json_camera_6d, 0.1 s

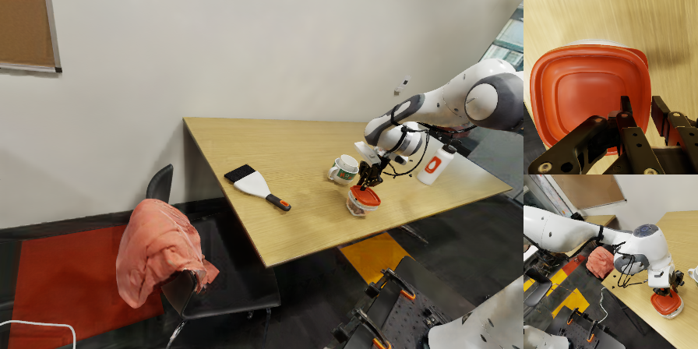R 423 48 1145, -29 78 56, -22 -62 75, 25. Camera 671, 28 -77 -57
{"arm": {"position": [0.423, 0.048, 1.145], "rotation": [-0.932, -0.092, -0.352, -0.221, -0.624, 0.749], "gripper": 0.025}}

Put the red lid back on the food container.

{"arm": {"position": [0.421, 0.054, 1.152], "rotation": [-0.931, -0.087, -0.353, -0.225, -0.625, 0.748], "gripper": 0.000}}
